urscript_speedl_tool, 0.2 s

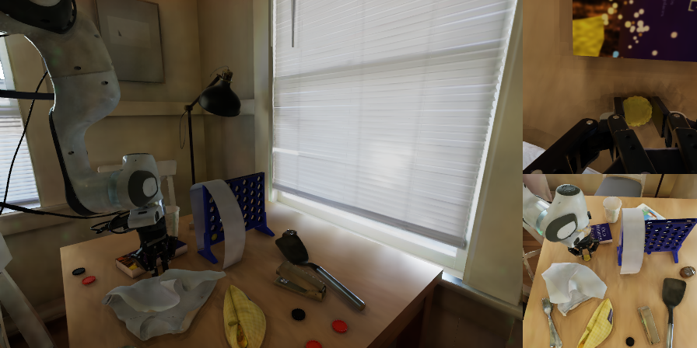R -295 448 669, 9 99 -6, 55 0 84, 31. Camera 461, 0 23 97, 100 1 0

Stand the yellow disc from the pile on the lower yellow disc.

speedl(in_tool([0.000, 0.000, 0.002, 0.01, -0.01, 0.00]), a=5)
rq_move(255)
